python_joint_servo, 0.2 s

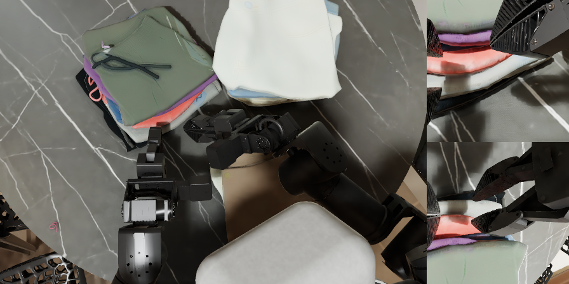R joints -7 -19 33 -117 42 20 58, 428 38 128, 41 65 -65, 84 2 55, 0. L joints 9 27 -32 -124 -79 27 -49, 437 111 97, 73 -20 -65, -63 17 -76, 31. Camera 158 50 1098, 22 -6 -97, -26 -96 0
right.servo_j([-0.121, -0.339, 0.575, -2.042, 0.741, 0.344, 1.007])
right.gripper.move(0.000)
left.servo_j([0.159, 0.470, -0.559, -2.158, -1.383, 0.473, -0.849])
left.gripper.move(0.031)

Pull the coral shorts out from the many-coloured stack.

right.servo_j([-0.186, -0.298, 0.602, -1.919, 0.736, 0.300, 0.967])
left.servo_j([0.087, 0.426, -0.570, -2.070, -1.369, 0.453, -0.839])
left.gripper.move(0.030)
